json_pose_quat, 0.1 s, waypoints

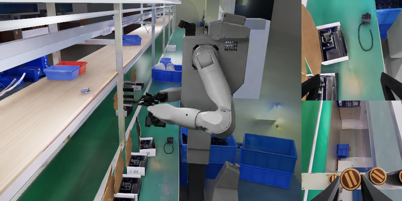R 439 -51 343, 69 72 0, 0 0 100, 28. L 285 185 279, 0 -67 -74, -100 -1 1, 82. Camera 101 1728 1019, 13 -93 -34, -99 -14 0
{"right": {"position": [0.439, -0.051, 0.343], "rotation": [0.262, 0.263, 0.656, 0.658], "gripper": 0.028}, "left": {"position": [0.285, 0.185, 0.279], "rotation": [0.254, 0.665, -0.656, 0.253], "gripper": 0.082}}

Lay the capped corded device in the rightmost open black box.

{"right": {"position": [0.432, -0.051, 0.343], "rotation": [0.264, 0.265, 0.653, 0.659], "gripper": 0.022}, "left": {"position": [0.285, 0.184, 0.279], "rotation": [0.254, 0.664, -0.657, 0.252]}}
